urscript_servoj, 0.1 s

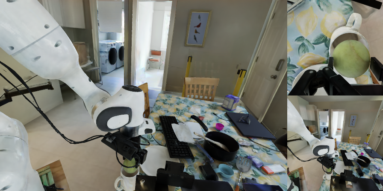R joints -3 -16 -7 -163 -4 148 -21, 354 -62 141, 0 -1 -100, -26 97 -1, 62. Camera 91 -407 655, 61 67 -41, 76 -65 6
servoj([-0.0580, -0.2830, -0.1301, -2.8498, -0.0762, 2.5806, -0.3655])
rq_move(68)

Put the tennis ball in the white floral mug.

servoj([-0.0546, -0.2325, -0.1378, -2.8654, -0.0654, 2.6433, -0.3793])
rq_move(187)
